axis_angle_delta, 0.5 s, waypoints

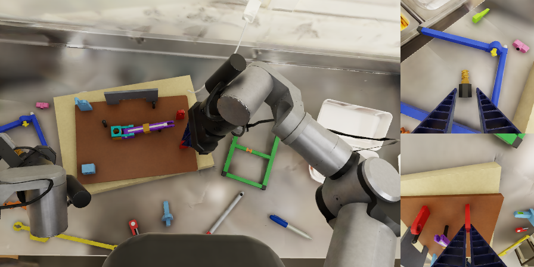R 391 -60 90, -4 26 -96, -99 -16 0, 8. L 348 340 28, 48 51 -71, 73 -69 0, 35. Camera 142 10 878, 32 -13 -94, 1 -99 14

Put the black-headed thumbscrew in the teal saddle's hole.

right position: 0.0 0.0 0.0; rotation: -0.18 0.98 -0.09 0.3; gripper: 0.0
left position: -0.3 -0.1 -0.6; rotation: 0.94 -0.19 -0.30 0.6; gripper: 3.6
